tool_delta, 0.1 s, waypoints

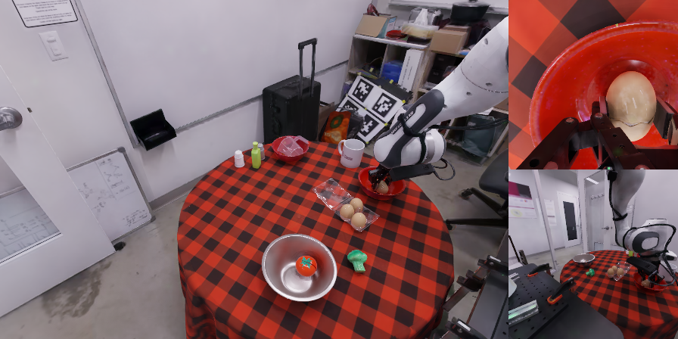R 445 711 752, -1 99 11, -98 1 -20, 44. Camera 737, -3 63 78, 100 4 0

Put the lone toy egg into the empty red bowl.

R496501503499497500531
